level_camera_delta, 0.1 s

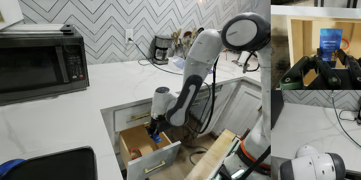R 167 694 561, 2 100 -2, -90 1 -44, 46. Camera 477, 3 54 84, 100 -6 0

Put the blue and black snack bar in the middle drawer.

R494547505502502502461
